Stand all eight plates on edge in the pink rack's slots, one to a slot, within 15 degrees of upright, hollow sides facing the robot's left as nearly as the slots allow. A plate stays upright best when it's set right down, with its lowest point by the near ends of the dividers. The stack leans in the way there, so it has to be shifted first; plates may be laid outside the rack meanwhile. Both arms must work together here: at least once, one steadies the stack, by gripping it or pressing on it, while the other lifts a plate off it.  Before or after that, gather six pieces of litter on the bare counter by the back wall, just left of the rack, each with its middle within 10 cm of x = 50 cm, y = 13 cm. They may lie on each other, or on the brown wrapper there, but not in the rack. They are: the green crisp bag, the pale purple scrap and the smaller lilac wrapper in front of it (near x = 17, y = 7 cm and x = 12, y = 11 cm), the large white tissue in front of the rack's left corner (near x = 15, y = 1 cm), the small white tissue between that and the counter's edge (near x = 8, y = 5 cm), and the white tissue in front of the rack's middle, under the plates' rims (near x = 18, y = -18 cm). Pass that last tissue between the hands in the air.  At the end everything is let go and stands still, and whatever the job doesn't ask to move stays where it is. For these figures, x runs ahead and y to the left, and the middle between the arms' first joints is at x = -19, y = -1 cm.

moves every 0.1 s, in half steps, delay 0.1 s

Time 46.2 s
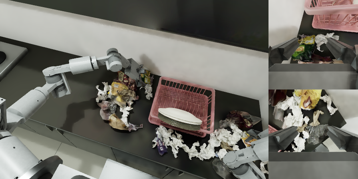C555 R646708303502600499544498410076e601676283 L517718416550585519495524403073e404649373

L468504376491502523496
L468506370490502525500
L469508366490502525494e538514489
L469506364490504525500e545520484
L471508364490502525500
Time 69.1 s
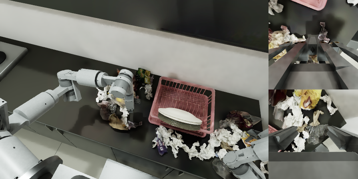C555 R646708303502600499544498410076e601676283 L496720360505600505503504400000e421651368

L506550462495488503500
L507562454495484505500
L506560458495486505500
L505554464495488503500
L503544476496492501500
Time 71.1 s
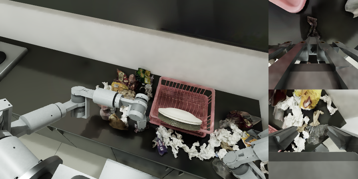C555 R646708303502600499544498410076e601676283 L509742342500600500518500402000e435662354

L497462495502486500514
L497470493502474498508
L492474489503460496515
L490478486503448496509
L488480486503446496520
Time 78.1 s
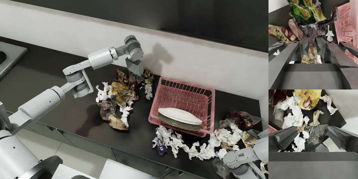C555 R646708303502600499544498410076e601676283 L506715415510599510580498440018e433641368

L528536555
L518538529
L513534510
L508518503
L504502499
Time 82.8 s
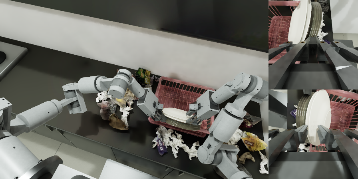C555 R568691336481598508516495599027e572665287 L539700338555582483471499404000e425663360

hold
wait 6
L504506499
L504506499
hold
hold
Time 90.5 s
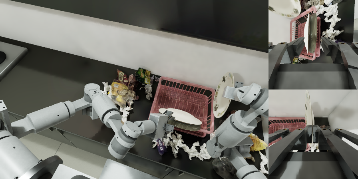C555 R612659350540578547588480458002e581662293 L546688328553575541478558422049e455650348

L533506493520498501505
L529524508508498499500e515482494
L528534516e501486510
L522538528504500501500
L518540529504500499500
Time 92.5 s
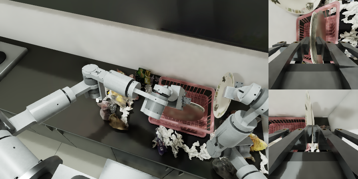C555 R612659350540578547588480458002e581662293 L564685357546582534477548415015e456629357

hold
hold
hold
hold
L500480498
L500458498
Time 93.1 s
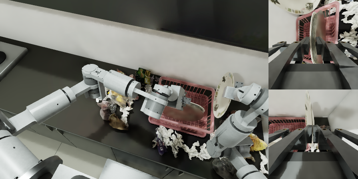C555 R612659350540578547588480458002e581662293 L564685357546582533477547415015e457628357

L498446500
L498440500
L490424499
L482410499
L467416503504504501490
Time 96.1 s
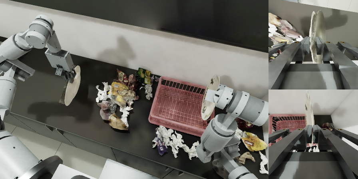C555 R594661347540579547588480457002e570663289 L411676384490599505404489526014e357628371

R484544500e515534480 L397530538502526516490
R490542503 L399530540502526516490
R496524501 L401532544502526516490
R500506500 L400532546502524516490e444496457
Re521500511 L409534541502524516490e453496461
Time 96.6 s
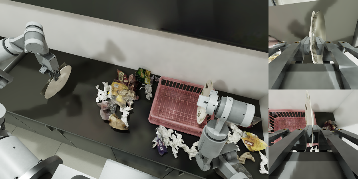C555 R591671347541579546588480457002e571670284 L384685395478597510417476550014e340626361

Re523500511 L420534537502522516490
L455536520503512519490
L485538506505504519490
L512544498505502519490
L525548494507496521490
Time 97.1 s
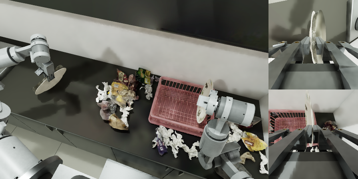C555 R591670347541579546588480457002e573669285 L371695400464592516428462558014e337629357

L532548490507496523490
L534548489507498523490
Re513500506 L535552485509498524490
Re513500506 L532550487511496524490
L532550487511498524490
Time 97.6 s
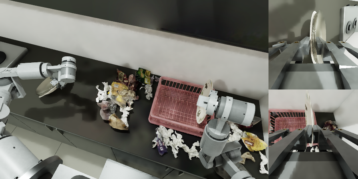C555 R591670347540579546588480457002e574669285 L380709397444580521435442549015e356644364

L533552485513498524490
L529554484514500526490
L525554483514502526490
L523550483517502525490
L521548483517502525490
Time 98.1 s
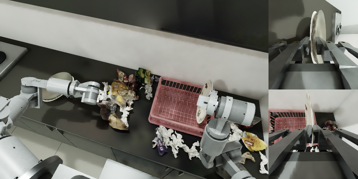C555 R591670347540579546588480457002e574669286 L387723394427561530450422537015e377660364

L516538486513502522490
L514530490511502520490
L509516495506502511490
L504504499e510496503
Le503490508
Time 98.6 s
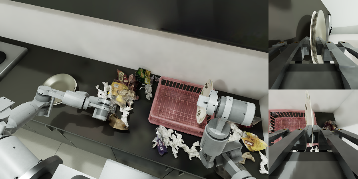C555 R591670347541579546588480457002e574669286 L389731391419545536463411527015e390669359

hold
hold
hold
R501516506 L501510504505502495514
R502534512 L501520506510502489500
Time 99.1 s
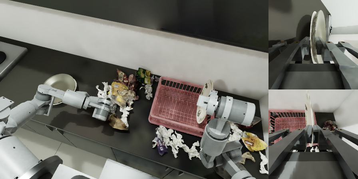C555 R591671348541579546588480457002e575670285 L390731391419546537462411527016e390668360

R499542506500498498498 L504524503506502489521
R498542502 L504522499504502488511
R498540500e522522485 L511516494501500492511
R498536500e527518492 L516506486499500496506
R500528502 L520500485
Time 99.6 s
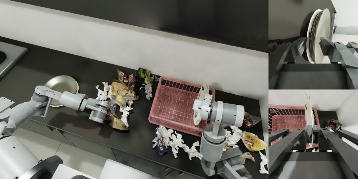C555 R590681349540578547588480458002e577677280 L391736390424551539455414525040e387669359

R498524502 L520498485
R498522500 L518492485500504500500
R496520499e522506501 L518488488500510500500e507492507
R498512500e527500512 L518474490502520502490e501488510
L520460491501530504490
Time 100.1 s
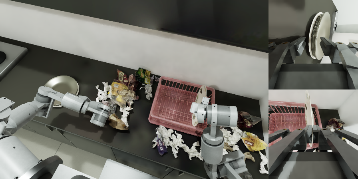C555 R589687349541578547588480457002e581680277 L397734386426552544456414527040e390670358

L511458494503520505476
L504460499505506505484
Re511494510 L502478502503500505491
Re511496510 L500494500
hold
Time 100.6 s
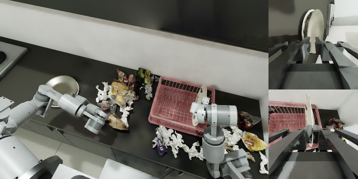C555 R590687349541578547588480457002e583680279 L398725386430547553463412529012e390669360

hold
hold
R500498500500500500514 L484492516
R500500500500500500513 L465484531
R500500500500502500511 L444478548
L435476559
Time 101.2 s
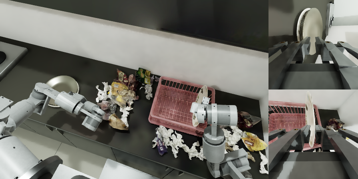C555 R590687349541578547588480457013e584679279 L393723390430547553463412530013e385665361

R489482490e502486516 L419482569501500496500
R481466479e494476525 L404490575499500494500
R486458472497498504500 L393494581495500493500
R495456465493496505500 L389496585493498491500
R526478461486494514511 L391502583494498489500
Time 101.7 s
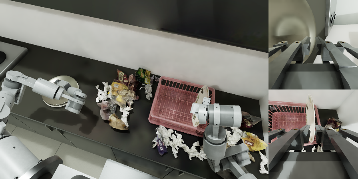C555 R587680344539580546589480459014e584675284 L370720410433553552459415533013e360647365

R554502461479490521511e530488517 L393508579492500489500
R569512460476490523517e540490514 L400518574488500484500
R571516458476492525511 L409526568486498482500
R570516462476492523515 L430530552490498484500
R566520461476496525510 L446534539492498487500
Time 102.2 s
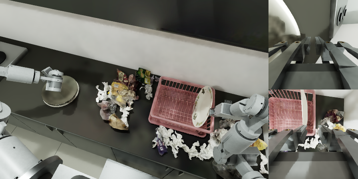C555 R605681333517594529596491474034e589670289 L342725432442567546447426541013e340629360

R560526466481500519517 L475544517493500491500
R550532473486502514512 L500552498
R545542480489504508519 L516534488
R541548484493510505513 L523514481
R532542487495508505515e492514485 L525504479
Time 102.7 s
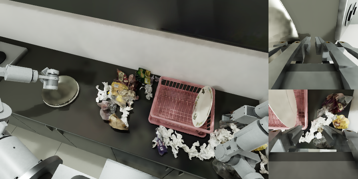C555 R617689326506598517596499473056e591670289 L341735432444571543444429543013e339629359

R526534490495508503508e485508490 L527502480
R509518495498506502506 L529502478
R500504498 L529502478
L534492473
L539480469502500502500
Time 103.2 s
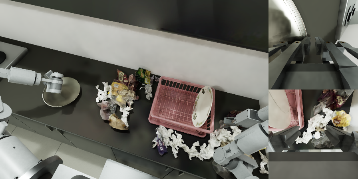C555 R622695325505599515595500469066e590672286 L347734426443570543445429543013e341632360

Re485494504 L543470468505500507500
Re481492503 L550464465505500507500
L556452460508500511500
L561444454512500516500
L582462439514502516500
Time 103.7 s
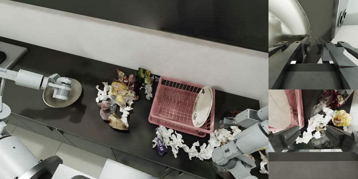C555 R622695324505599515595500469066e588671287 L362722415437561547451421537013e353641363

L598484427514502516500
L609498419510502516500
L615502416510502516500
L613508416508500511500
Re488494502 L611514415507500509500
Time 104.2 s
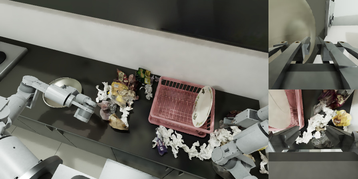C555 R622695324505599515595500469066e588671287 L388721396430547553462412528013e379659364

Re486494502 L605518418505502507508
L600520424501502504508
L564524451500502502507
L530526476e544504490
L505520495e519490507
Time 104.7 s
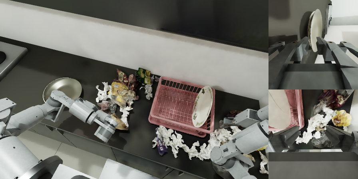C555 R622695324505599515595500469066e587671287 L410726378428542555467409526020e405673355

L491514509
L486510512
L486508510
L493504505
Le507492505
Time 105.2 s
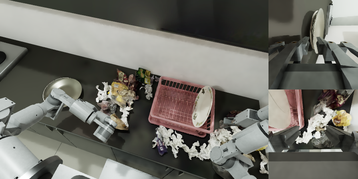C555 R622695324505599515595500469066e586671287 L408729379428543555466409526021e405672356

Le509492505
hold
hold
hold
L491504509502500502500
L483508518
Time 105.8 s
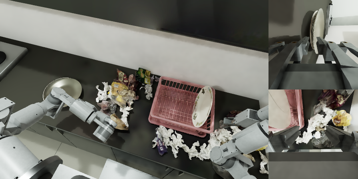C555 R622695324505599515595500469066e586671287 L408730380428542555467409526021e405671357

L483510522500498500500
L481508521
L490504511502500498479
L498502502502500498479e505490509
L500500500500500500489e507490509
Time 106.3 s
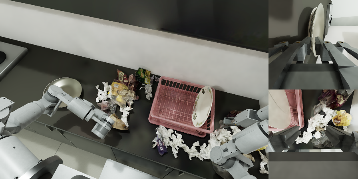C555 R622695324505599515595500469067e586671287 L404731384428541555467409525006e402669359

hold
hold
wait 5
L505478497
L509454495
L535442495497500493499
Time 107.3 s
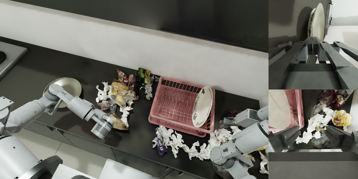C555 R622695324505599515595500469067e586671287 L405728383428542555467409525001e404667361

L559436495496502487499
L587428497497504479499e552448530
L607422498496504473499e568432534
L617416499494504473499
L616418497494504473499
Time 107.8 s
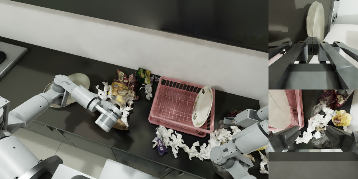C555 R622695324505599515595500469067e586671287 L426710382437556555452417529001e415656367

L616422493494504473499
L619422491494504473499e570408518
L621424491494504471499e568392518
L623422492494506471499
L623428488494504469499
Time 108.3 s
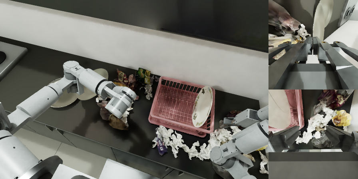C555 R622695324505599515595500469067e586671287 L458689380457573553432435535001e432636370

L623432486494504469499e549414495
L626436484494506469499e546414493
L630436485494504469499
L628446480494504469499
L629450476494506469499
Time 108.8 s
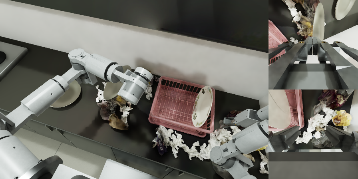C555 R622695324505599515595500469067e586671287 L492672375483586549418460540001e445618367

L631456473495506467499
L634460471493504467499
L634464469493504467499
L634468467495506465499
L634476465493506465499
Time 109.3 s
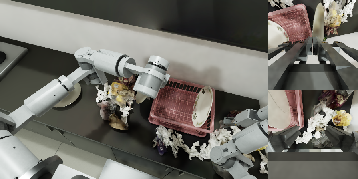C555 R622695324505599515595500469067e586671287 L528662368513589543411490545001e456610360

L635480461493506467499
L633486461495504467499
L631492459493504467499
L614504464494504473499
L595514471497504477499e517506480
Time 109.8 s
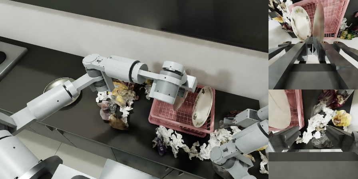C555 R622695324505599515595500469067e586671287 L565657358542583537415522548001e463612353

L570536478498504486499e512508486
L549552485499502494499
L532550489
L520542491
L508522497
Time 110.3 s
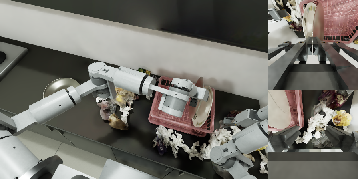C555 R622695324505599515595500469067e586671287 L580668353550579535418531549002e467616348

L502506500e500488502
Le499486504
hold
hold
hold
